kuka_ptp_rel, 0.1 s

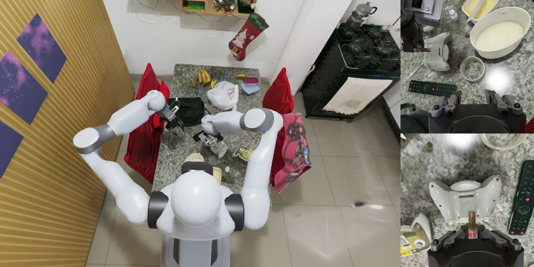R joints 58 82 -116 94 34 -25 -50, 511 -139 91, 22 -25 -94, 77 63 1, 14. L joints -39 -43 71 -90 -23 -8 74, 483 106 210, -8 -36 -93, -68 70 -21, 44. Camera -154 -4 1306, 50 -1 -86, 2 -100 2

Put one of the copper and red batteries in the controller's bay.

R: PTP_REL {A1 -0.21, A2 0.41, A3 -0.12, A4 0.11, A5 -0.68, A6 0.19, A7 0.15}
R: GRIP(9.0)
L: GRIP(45.0)
